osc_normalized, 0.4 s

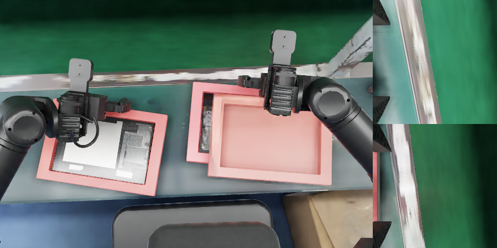R 459 -208 28, 35 -5 -93, -13 -99 0, 108. L 437 230 1, 36 -7 -93, -19 -98 0, 108. Camera 161 19 1034, 19 -1 -98, -4 -100 0

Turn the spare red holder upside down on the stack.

[0.145, 0.333, -0.090, 0.007, -0.001, 0.003, -1.00, -0.316, 0.053, 0.012, -0.004, -0.002, 0.096, -1.00]
